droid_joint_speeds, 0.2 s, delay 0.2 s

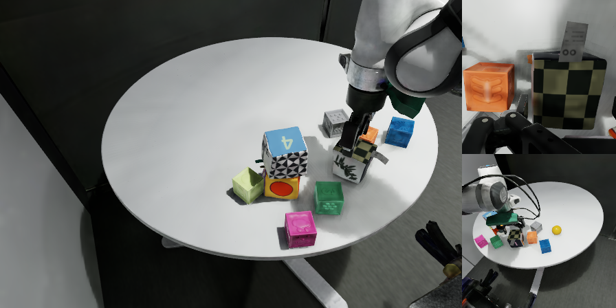R joints -8 33 17 -128 -23 155 0, 511 113 88, -4 -1 -100, -48 88 1, 84. Camera 144 553 604, 66 -24 -71, -41 -91 -8

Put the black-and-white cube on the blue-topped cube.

[0.00, -0.01, 0.00, 0.00, 0.01, -0.01, 0.00, 0.00]
